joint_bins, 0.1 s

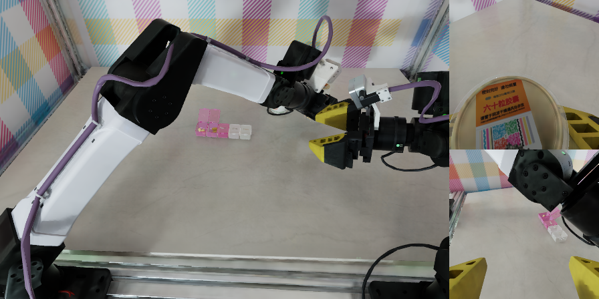R joints 3 73 19 22 -66 -28, 252 -143 147, 31 93 -22, 95 -32 -1, 76. L joints -48 145 112 2 -1 0, 454 -201 73, 58 -63 -52, -74 -67 -1, 49. Camera -150 5 479, 72 5 -69, 5 -100 -1

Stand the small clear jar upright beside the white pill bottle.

128 128 128 128 128 128 212 128 128 128 128 128 128 119
